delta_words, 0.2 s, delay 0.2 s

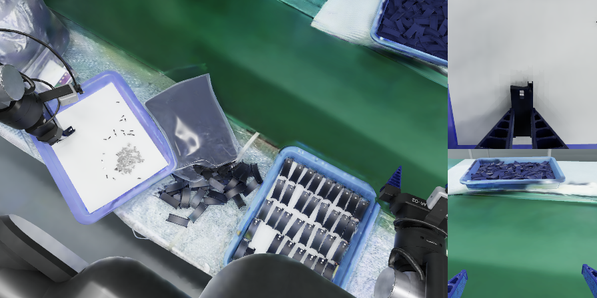R 440 784 214, 37 27 89, 92 -1 -38, 103. L -414 878 360, 16 98 10, 57 0 -82, 17. Camera 898, 0 94 34, 100 0 0

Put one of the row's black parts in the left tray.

L left 2 down 6 away 1 tipaway 0 open 13
